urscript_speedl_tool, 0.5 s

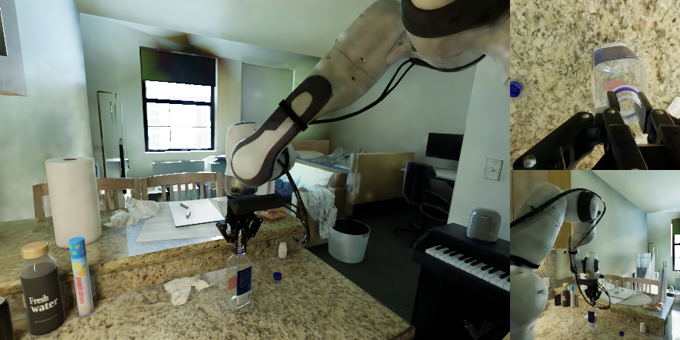R -33 354 648, -1 100 1, -87 0 -49, 22. Camera 541, 1 19 98, 100 -3 0

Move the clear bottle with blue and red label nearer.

speedl(in_tool([0.110, -0.047, 0.017, 0.00, 0.00, 0.00]), a=5)
rq_move(254)
